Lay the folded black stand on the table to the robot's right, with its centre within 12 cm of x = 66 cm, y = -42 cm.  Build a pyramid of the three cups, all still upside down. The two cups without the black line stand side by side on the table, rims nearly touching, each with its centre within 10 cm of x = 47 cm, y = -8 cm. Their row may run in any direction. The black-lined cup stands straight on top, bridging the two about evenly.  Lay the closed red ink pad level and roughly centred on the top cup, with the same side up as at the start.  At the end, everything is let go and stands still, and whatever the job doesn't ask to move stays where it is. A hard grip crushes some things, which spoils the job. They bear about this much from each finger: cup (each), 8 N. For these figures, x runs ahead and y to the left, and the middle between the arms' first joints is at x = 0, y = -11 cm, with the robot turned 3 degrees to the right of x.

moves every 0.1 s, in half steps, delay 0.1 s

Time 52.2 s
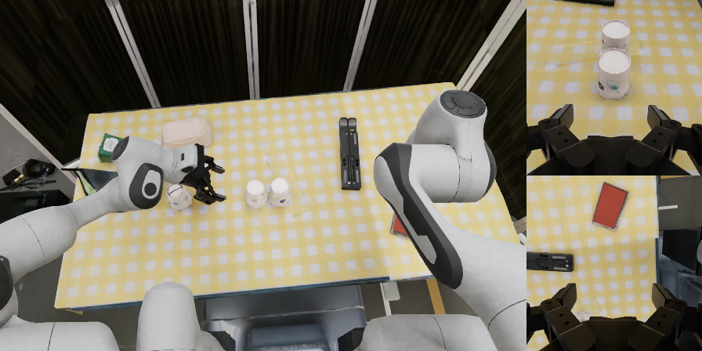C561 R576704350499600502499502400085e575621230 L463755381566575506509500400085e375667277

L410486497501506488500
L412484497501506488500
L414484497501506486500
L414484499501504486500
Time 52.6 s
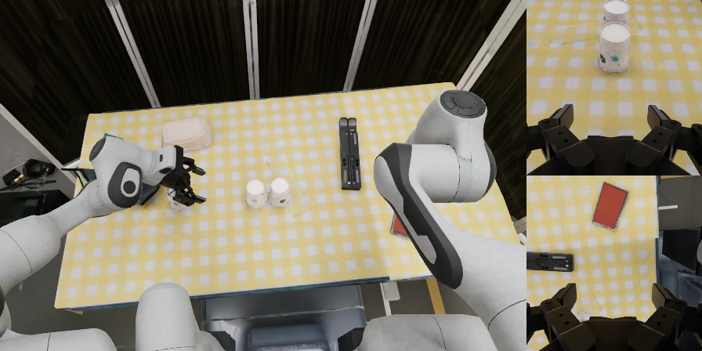C561 R576704350499600502499502400085e575621230 L448756380565576505508499400085e374667271

L416484499503504484500
L422484500503504484500
L446484500503506484500
L456484498503506482500
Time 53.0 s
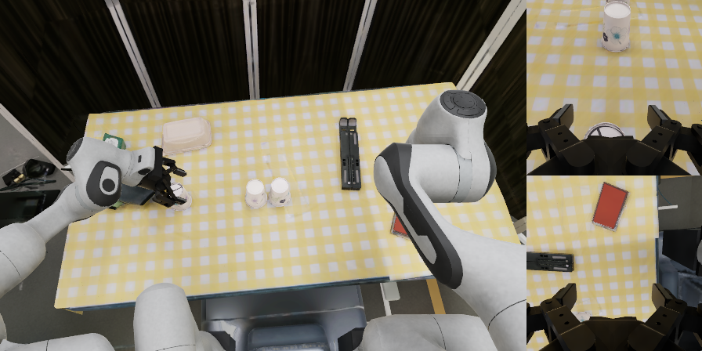C561 R576704350499600502499502400085e575621230 L434756380564576505509499400085e373667267

L466484499503506482500
L470484502503506482500
L474486502503506482500
L478486500503504482500
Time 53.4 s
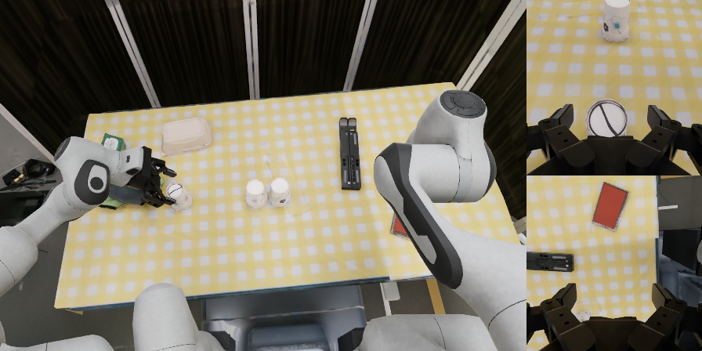C561 R576704350499600502499502400085e575621230 L428756379564577504508498400085e373667265

L484488501505504482500
L486488499506504480500
L488488497506506480500
L486488497504506480500
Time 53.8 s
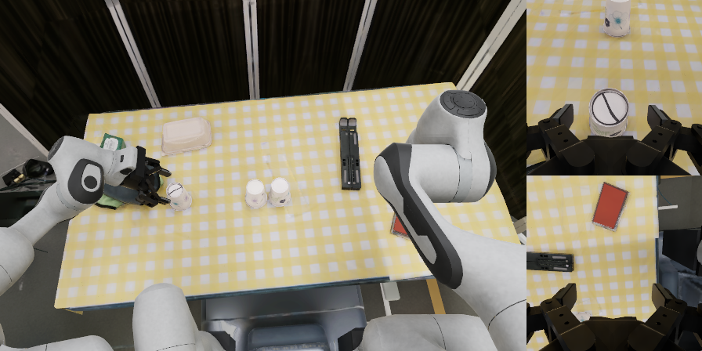C561 R576704350499600502499502400085e575621230 L424756379564577504509498400085e373667264

L488488499504504480500
L494488502505504482500
L502488500505504482500
L506488498505506482500
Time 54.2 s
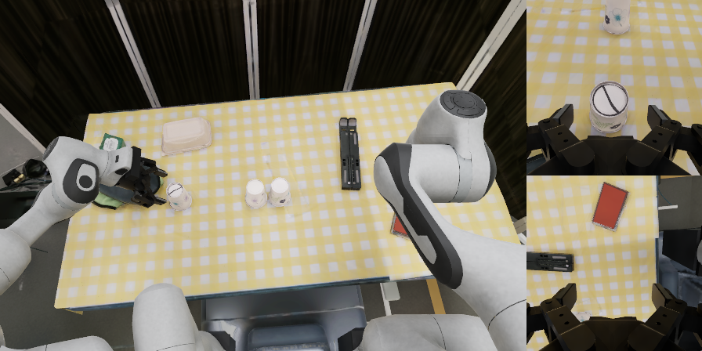C561 R576704350499600502499502400085e575621230 L422756379564577504509498400085e373668264

L508490499505506482500
L508490499505504482500
L506490500505504484500
L502494502503502488500
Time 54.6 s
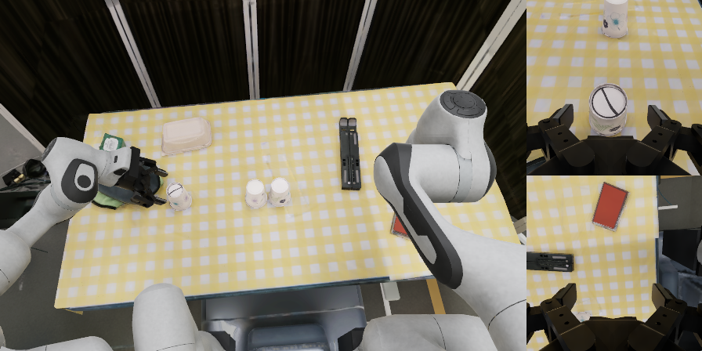C561 R576704350499600502499502400085e575621230 L423755379568573504507499400085e372669264

L502496502503500492500
hold
hold
hold
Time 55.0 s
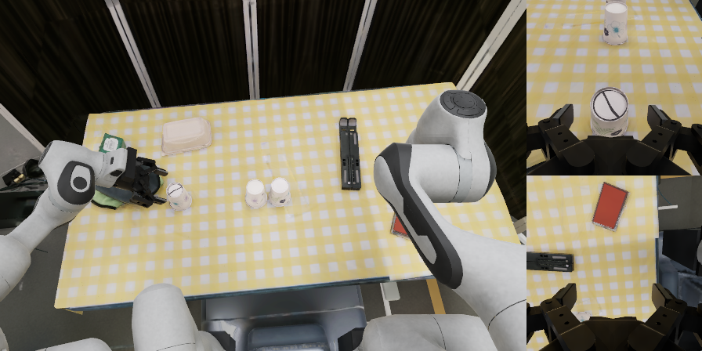C561 R576704350499600502499502400085e575621230 L423754380571570505507500400085e371672263

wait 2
L516514499
L534530503
L534530503
L542538505
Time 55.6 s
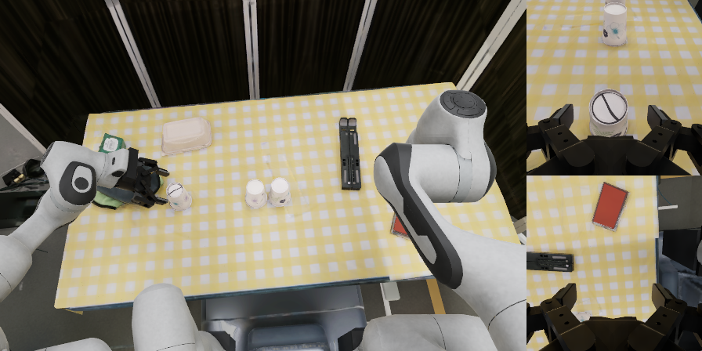C561 R576704350499600502499502400085e575621230 L426756379572570504506500400085e371673263

L542538507
L537538509500498506500
L528532506500498506500
L522530506499498508500
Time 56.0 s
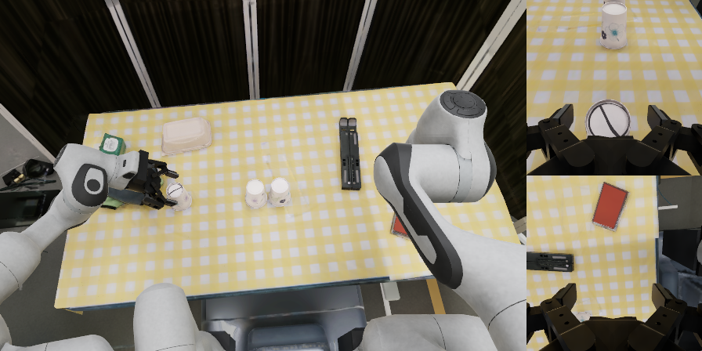C561 R576704350499600502499502400085e575621230 L431760380573569504505500400085e371674266

L518528505499498508500
L516528505499496508500
L514526505499496508500
L514528505499496508500
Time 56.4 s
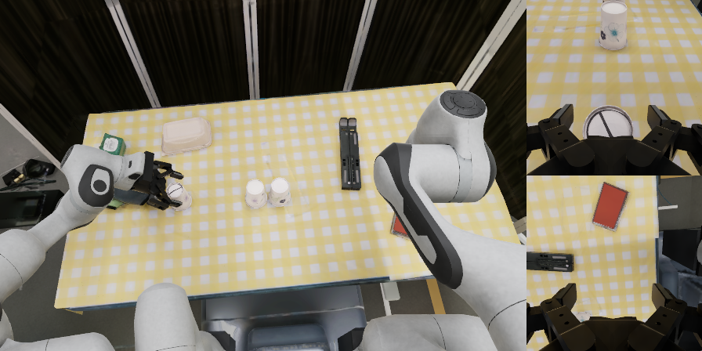C561 R576704350499600502499502400085e575621230 L434761380573569503505499400085e371674268

L514528505499496508500
L516528505501496508500
L512524505501496508500
L510520505501496508500
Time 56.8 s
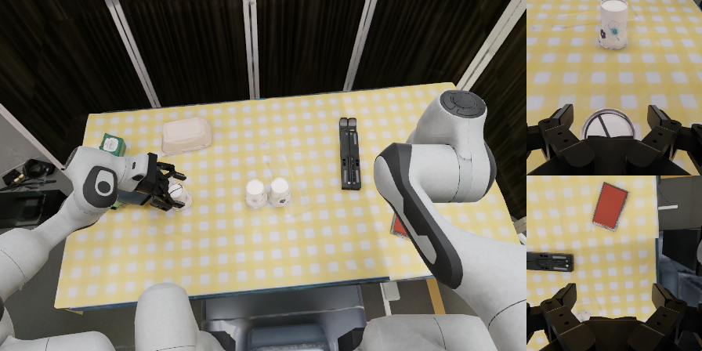C561 R576704350499600502499502400085e575621230 L435764380573569503505500400085e371674269

L506516504499496508500
L504514506499496508500
L502514506499496508500
L502514506499496508500
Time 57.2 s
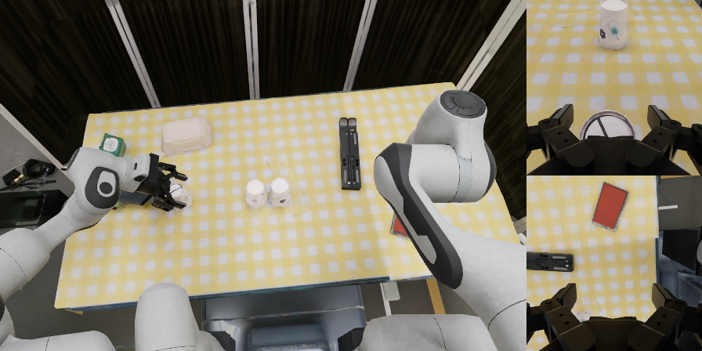C561 R576704350499600502499502400085e575621230 L436764380572569504505500400085e371675270

L504512504500498506500
L504508502
L502504500
hold
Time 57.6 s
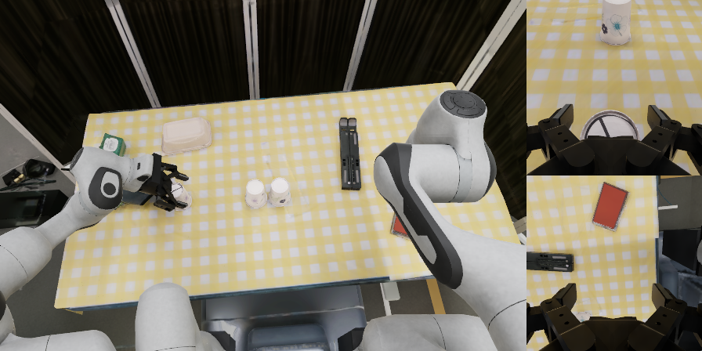C561 R576704350499600502499502400085e575621230 L436766381570571504506500400085e371675270

hold
hold
L498498500500498500463
L498498500500500500463
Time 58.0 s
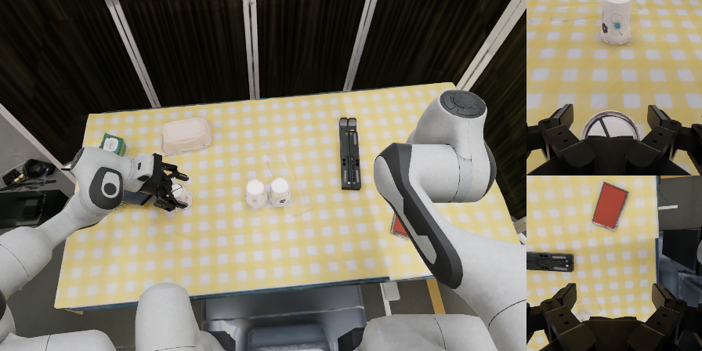C561 R576704350499600502499502400085e575621230 L436766381570571504506500400085e371675271

L498498498500500500463
L498500498500500500477
L498500498500500500492
hold
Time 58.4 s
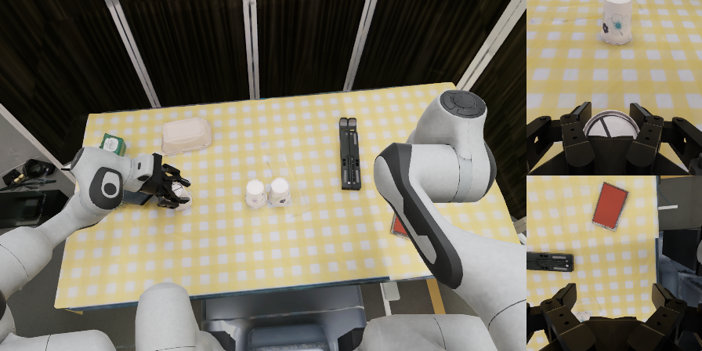C561 R576704350499600502499502400085e575621230 L436766381570571504506500400047e371675270

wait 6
L498476498
L500454498
L500432498
L502418496
L505436492
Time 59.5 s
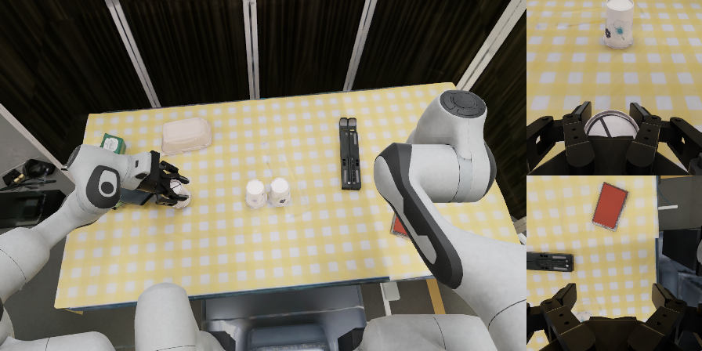C561 R576704350499600502499502400085e575621230 L436759382570571506507502400047e371674268

L505460490
L507480489494502500500
L507490489494502500500
L507490491494502498500
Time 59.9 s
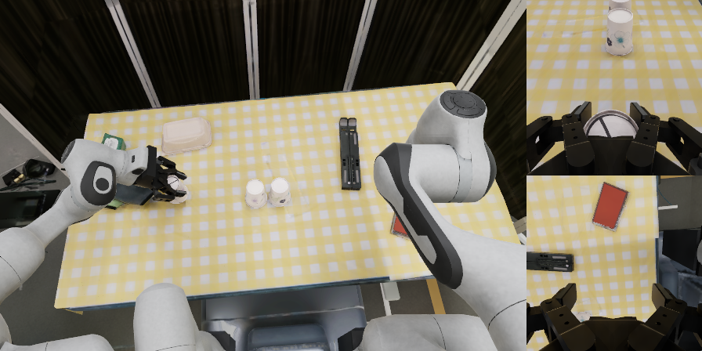C561 R576704350499600502499502400085e575621230 L435756382570572507507502400047e372672266

L507490491494502498500
L503492492
L502494496
L500496498
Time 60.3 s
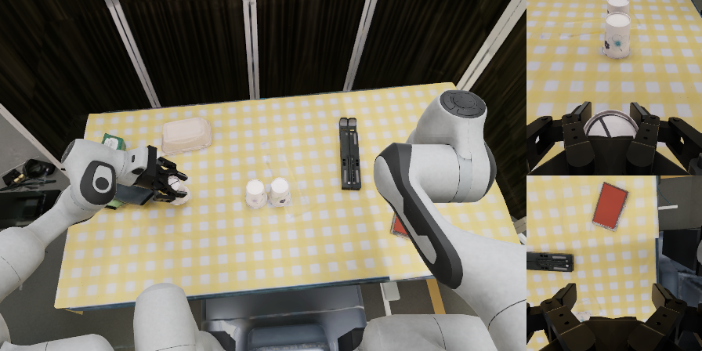C561 R576704350499600502499502400085e575621230 L436755381571571505508499400047e372671267

hold
hold
hold
L502502504
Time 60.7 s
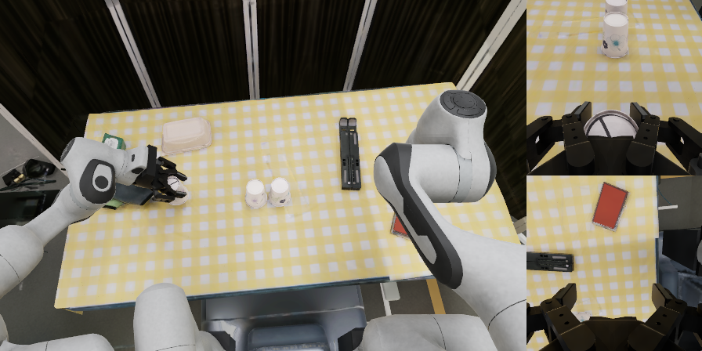C561 R576704350499600502499502400085e575621230 L436754380570571504507499400047e373669267

L502502504
L502502504
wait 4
L526488504
L552474506
L574464506
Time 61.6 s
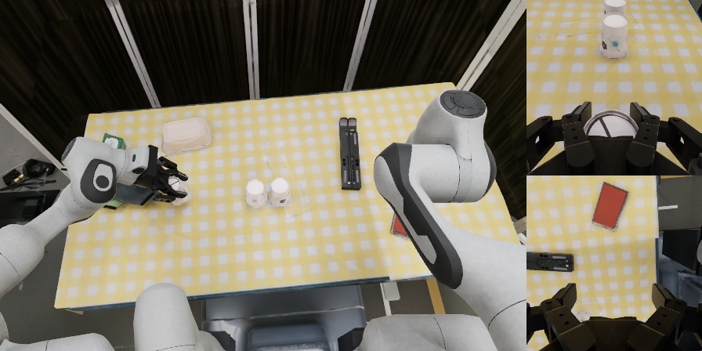C561 R576704350499600502499502400085e575621230 L438754381570571503505500400047e373669268

L590454505
L594452504
L588454501498494504500
L586458499498494506500
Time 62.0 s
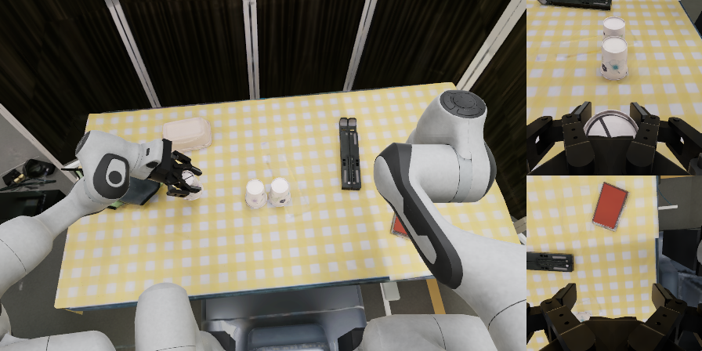C561 R576704350499600502499502400085e575621230 L451747382572569503504501400047e373668271

L585462497498494506500
L583464497498494506500
L585468497498494506500
L589472497498494506500
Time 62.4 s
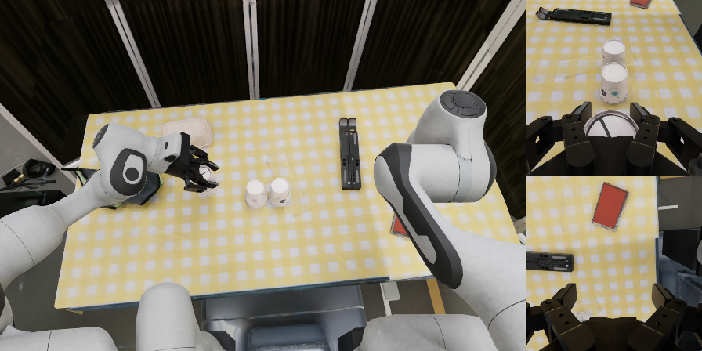C561 R576704350499600502499502400085e575621230 L464741382572569503504500400047e375665276

L586476499498494506500
L588480499500494506500
L590484499500494506500
L586486499500494506500
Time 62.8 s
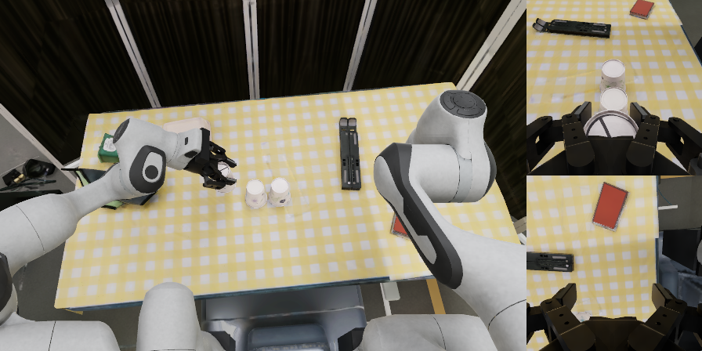C561 R576704350499600502499502400085e575621230 L478738383572570503504500400047e378662282

L590490499498494506500
L590492499498494504500
L588496499500494504500
L586502501500494504500
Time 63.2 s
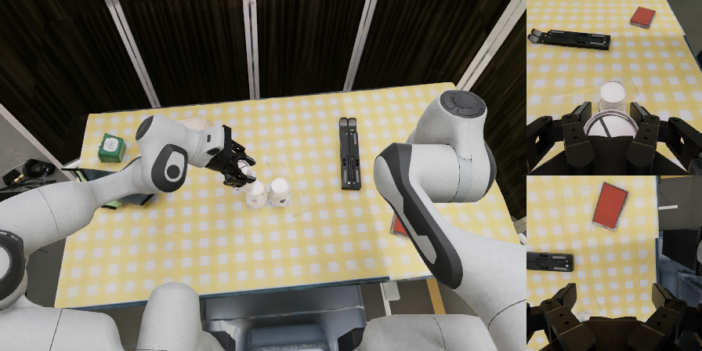C561 R576704350499600502499502400085e575621230 L492737383572570502503500400047e382659291

L578508500500492504500
L568510499498492506500
L552508500498492506500
L532516501500494504500
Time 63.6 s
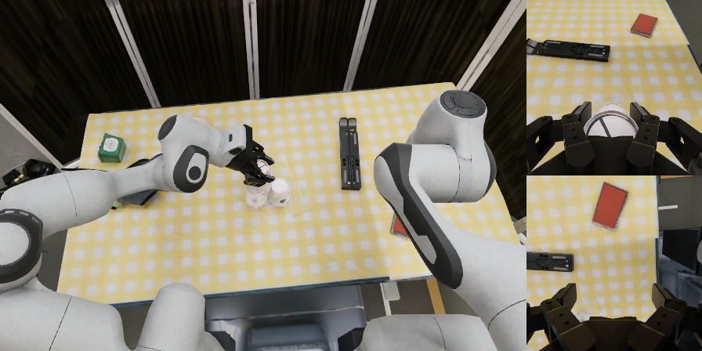C561 R576704350499600502499502400085e575621230 L504737383571570502504500400047e387657298

L516524503500494504500
L506528504500492504500
L504526504500494502500
L504522504500494502500
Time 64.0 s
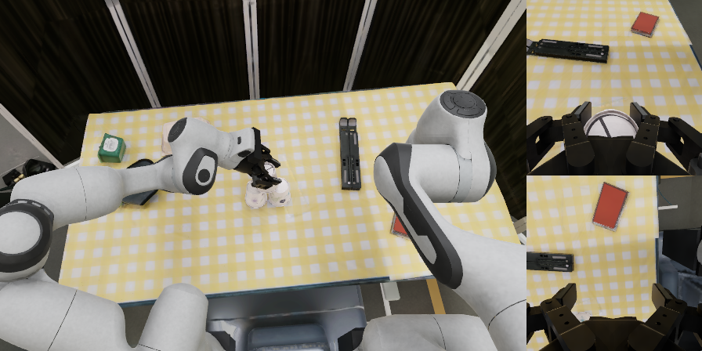C561 R576704350499600502499502400085e575621230 L507741383571570502504499400047e389656302

L504514504
L504512504
L502512506
L502514506
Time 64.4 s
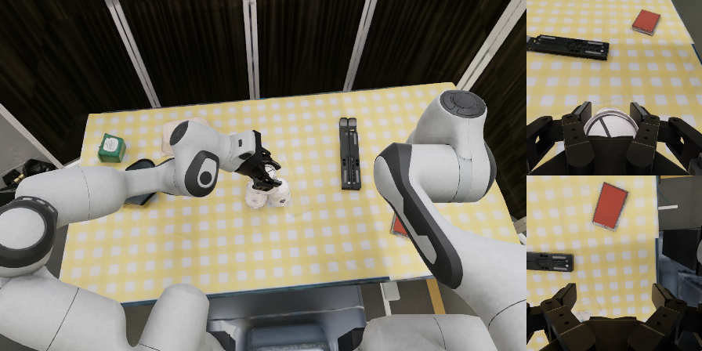C561 R576704350499600502499502400085e575621230 L507744383571570502505498400047e390657303

L502510506
L502506506
L500504504
L500504504
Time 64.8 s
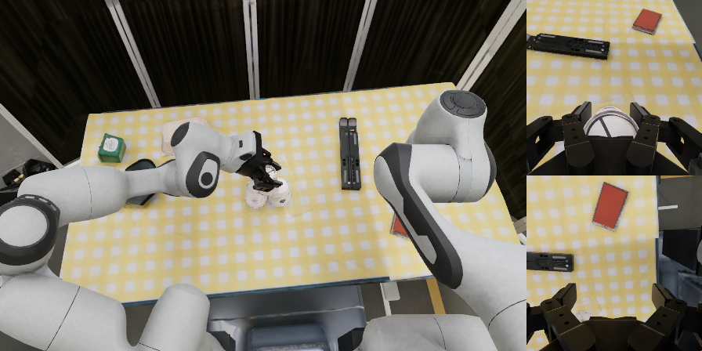C561 R576704350499600502499502400085e575621230 L507744383571570503506498400047e390657304

L498504504
L498504502
hold
hold
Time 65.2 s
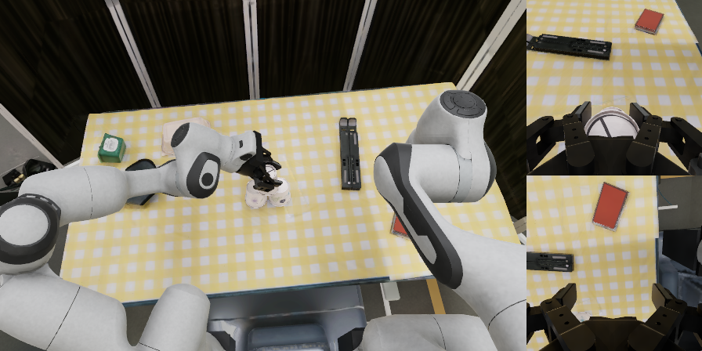C561 R576704350499600502499502400085e575621230 L507745384571570504506500400047e390657304

hold
hold
hold
hold
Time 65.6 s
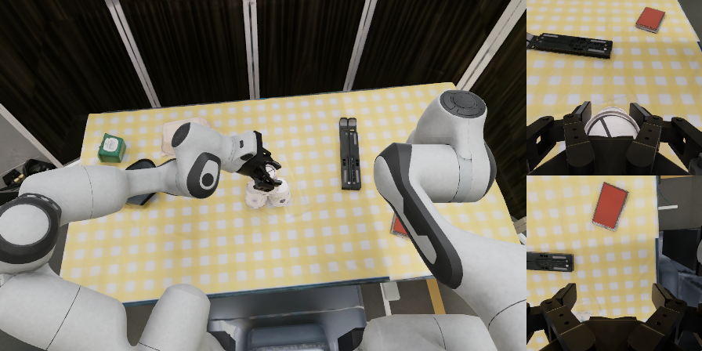C561 R576704350499600502499502400085e575621230 L507745384570571504506500400047e390657304

hold
L498502496500500500538
L498502496500500500538
L498502496500500500537
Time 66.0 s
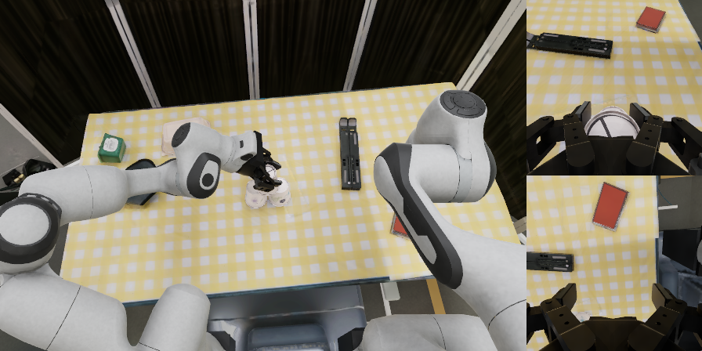C561 R576704350499600502499502400085e575621230 L507745384570571504506500400059e390656304

L502496498500500500526
L506490500500500498514
L506490500
L506490500
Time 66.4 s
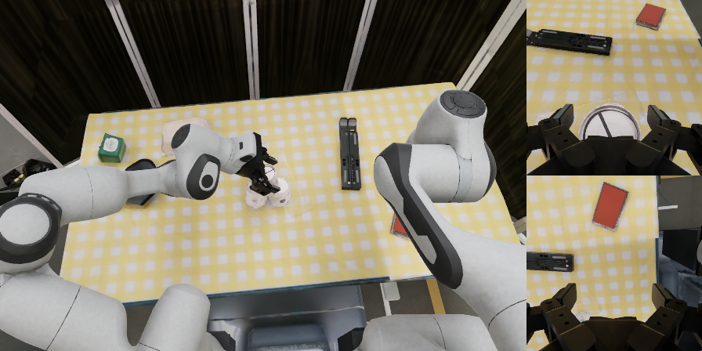C561 R576704350499600502499502400085e575621230 L506746383570572504507499400085e391656304

L504492500
L504494500
L502496500
hold
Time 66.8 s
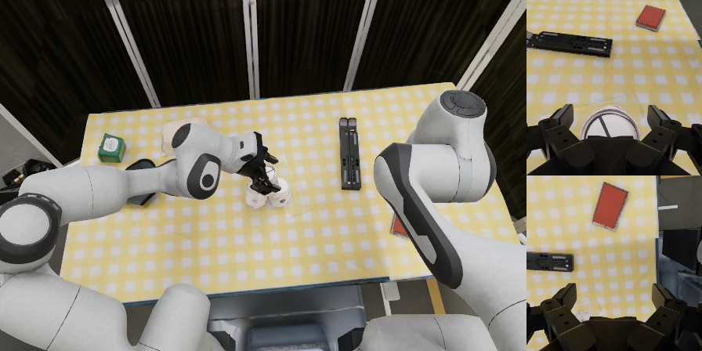C561 R576704350499600502499502400085e575621230 L507745384570571504506500400085e390656304

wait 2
R516526503498504500500 L488478499
R530552506494510500500 L478458498
R543576511492514499500 L468442495
R553594516490516499500 L453436488
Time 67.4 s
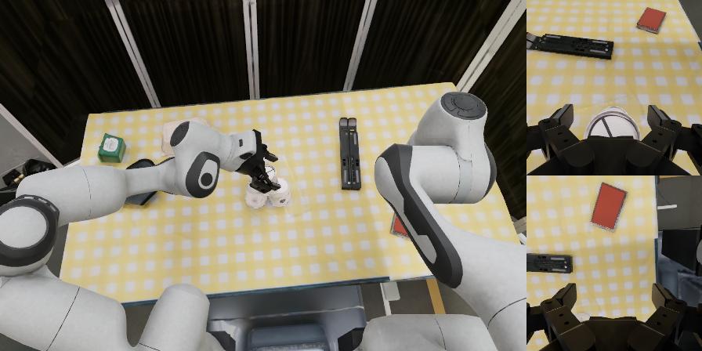C561 R578708349498600501497501400085e575620232 L506741384570571506507501400085e389655301

R559602521490518499500 L443438481
R560602523488516499500 L438442477
R560600523488516497500 L428454470
R558596523488516497500 L421464464
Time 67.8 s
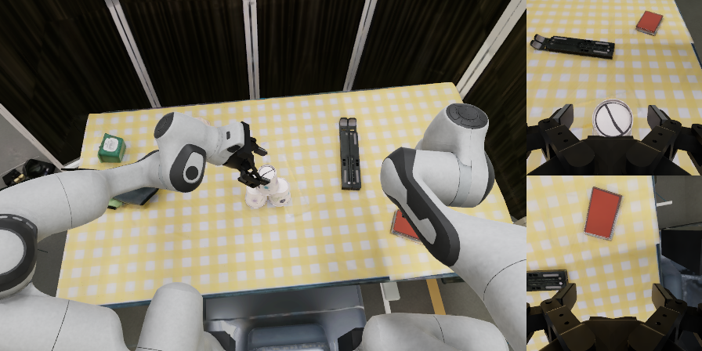C561 R585721351497600496489496401085e575617241 L496732383568573506508501400085e385653291

R558596523490516497500 L417470457498504494500
R545572518492512497500 L443478465501506492500
R545572518492514497500 L445474463501506490500
R547574518492514497500 L443472461501508488500
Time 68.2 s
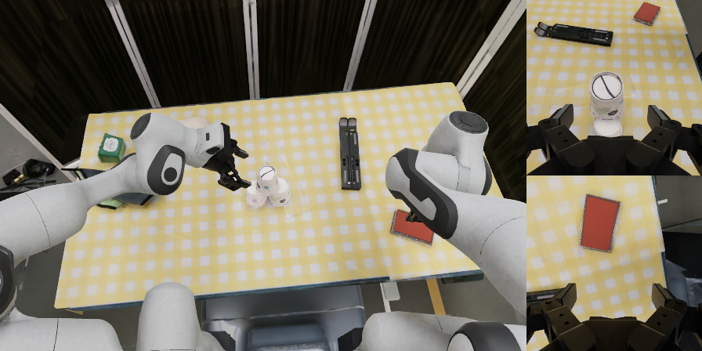C561 R591732352496600492483492402085e576614253 L484730379566575507510500400085e382652279

R555580520492516497500 L433468459501508488500
R547566518492512497500 L448470468501508488500
R549572520490514497500 L472474478501506486500
R552576524490514497500 L497478484501506486500
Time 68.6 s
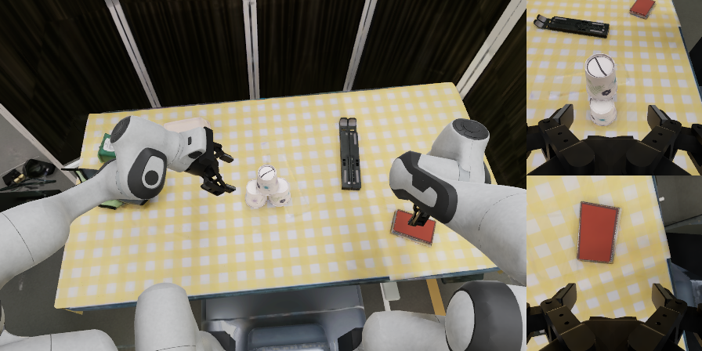C561 R596742353495599489477489403085e578613263 L474728375566575506510500400085e380653270

R558584529490516497500 L513482489501508486500
R560594529490516499500 L517482489501508488500
R560600529490518499500 L513484493501508488500
R556598529490516501500 L508486495503506490500
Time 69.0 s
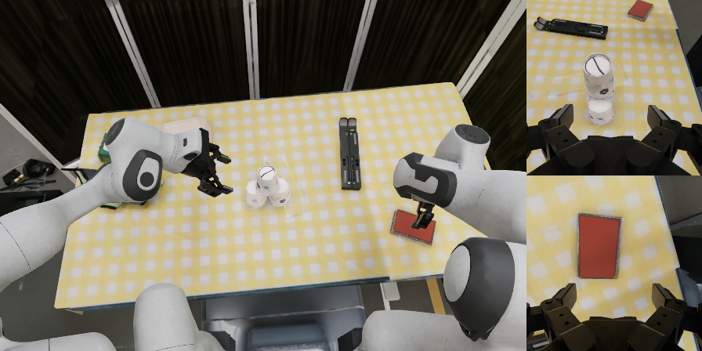C561 R603752354495599486471485405085e580614276 L475727374568573505508499400085e379655268

R544590528492514501500 L504490498503504492500
R532580527494510502500 L502494500
R524568524496508502500
R516554521 L496502502
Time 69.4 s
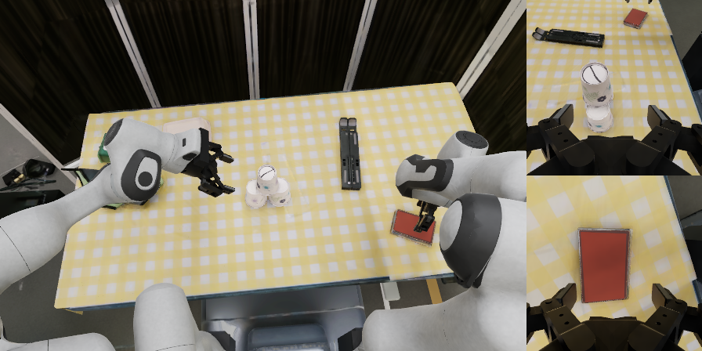C561 R608764355494598482466481408085e583617289 L476725374571570505506500400085e378657268

R515544519 L494504502
R513536517 L492506501
R511532517 L494506502
R509532515 L494506502
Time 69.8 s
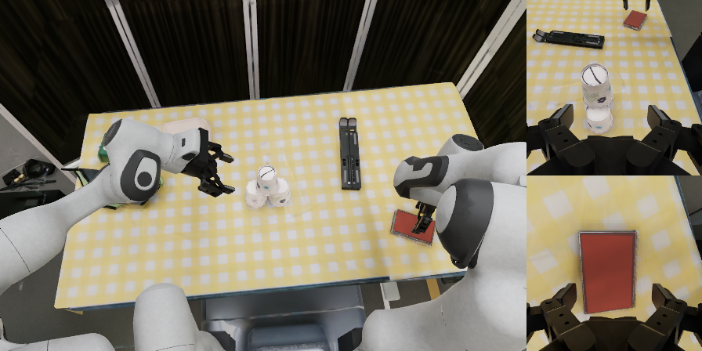C561 R608768356494598481464480409085e584619295 L476726374571570505506500400085e377658268

R509532515 L496504502
R509534515 L498502502
R507532515
R507526517
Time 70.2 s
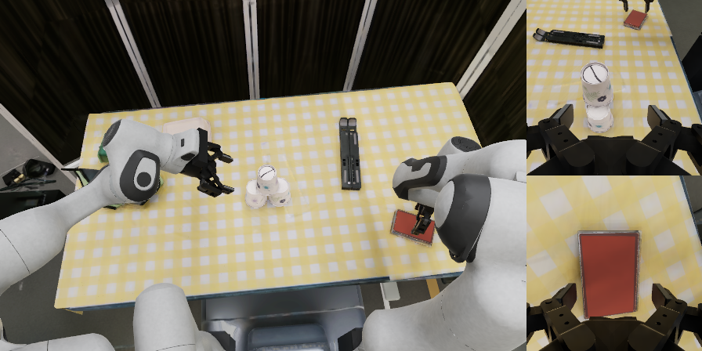C561 R609771356494598481464481409085e584620297 L475726374571570505507500400085e377658268

R507520517
R507516517
R507514517
R505514516
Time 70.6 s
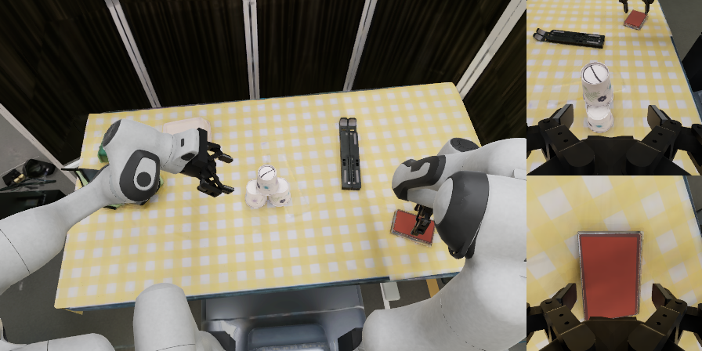C561 R609772356494598482464481409085e584620299 L475726374571570505507500400085e377658268

R505514512
R503512508
R502508504
hold
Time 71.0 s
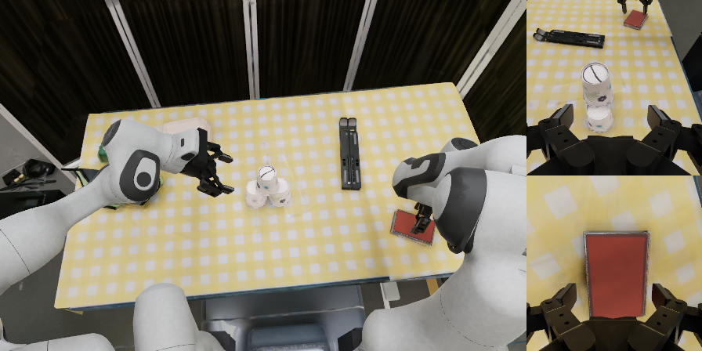C561 R610774358493598482464481409085e585621301 L475726374571570505507500400085e377658268

hold
R498494500
R498494500
R498494498
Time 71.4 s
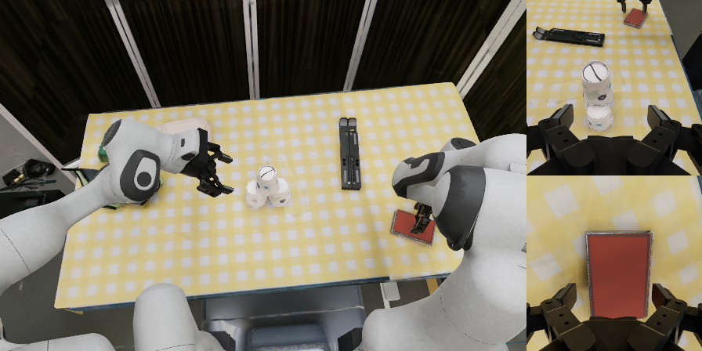C561 R610774358493598482464481409085e585622302 L475726374570571505506500400085e378657268

R498494498
R498494498
R498494498
R498494498
R498494498
R502504498
R504514496
R506522496502498500500
R507532493
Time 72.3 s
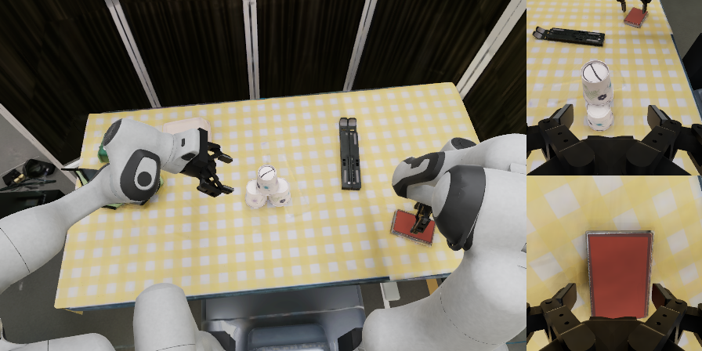C561 R610774358493598483464481408085e585622302 L475726374570571505506500400085e378657268

R503532486
R498530478
R494526473
R492520471
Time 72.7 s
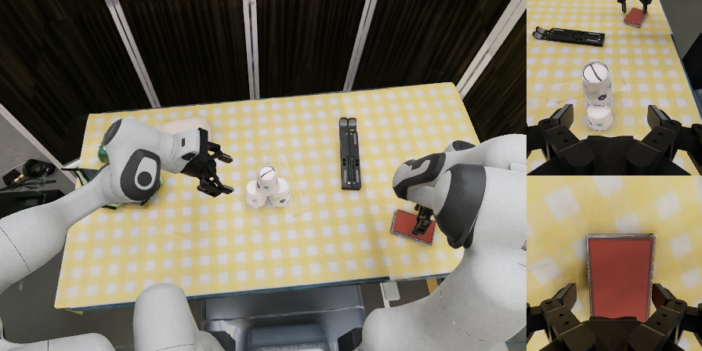C561 R610776357493598483465482408085e586622302 L475726374570571505506500400085e378657268

R490516471
R490514471
R492510477
R493508481506498496500
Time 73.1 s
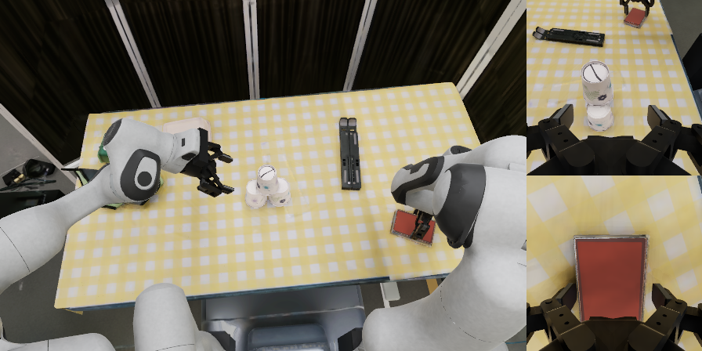C561 R609777354493598483465481408085e586622302 L475726374570571505506500400085e378657268

R495508488510498495500
R495508488515498493500
R493508485517498493500
R493506485516498495500
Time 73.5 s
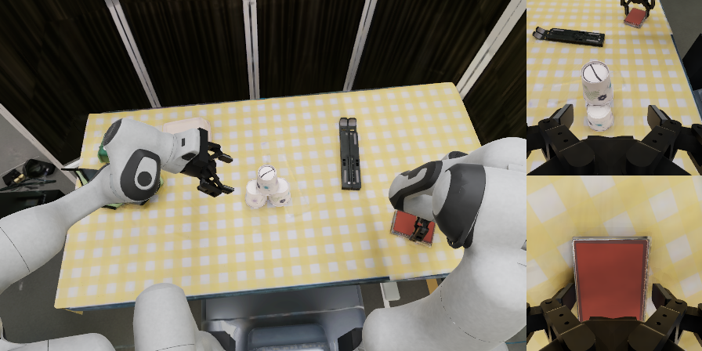C561 R610779354496599489465488407085e585622302 L475726374570571505506500400085e378657268

R491504485516498495500
R493500485516498495500
R495500488517500493500
R495498486510500497500
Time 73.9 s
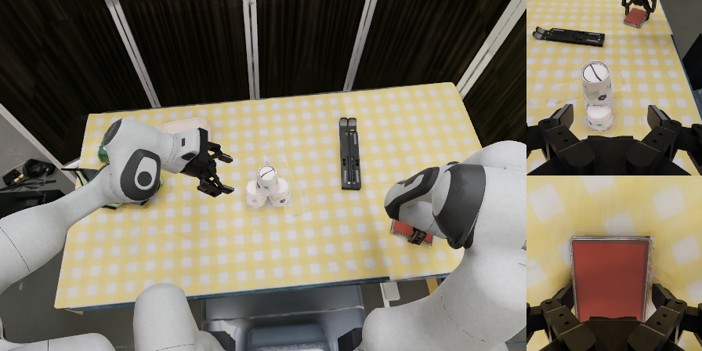C561 R610780354499600498465497406085e585622302 L475726374570571505506500400085e378657268

R493496485506500498500
R493494487
R495494490
R495494490
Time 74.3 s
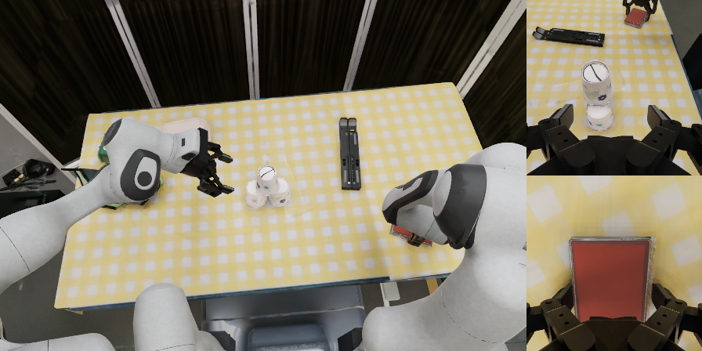C561 R609781354500600500464500407085e586622302 L475726374570571505506500400085e378657268

R495494490
R495494492
R496496496
hold
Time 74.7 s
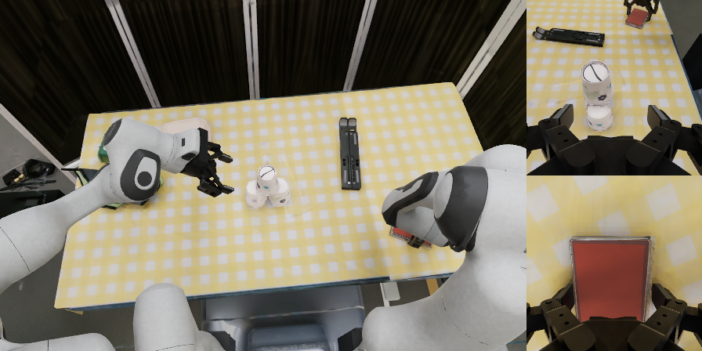C561 R609780352500600500465500406085e585622301 L475726374570571505506500400085e378657268

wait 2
R502502502
R502502502
R502502502
R502502502
R502502502
R502502502
R502502502
R502502502500500500465
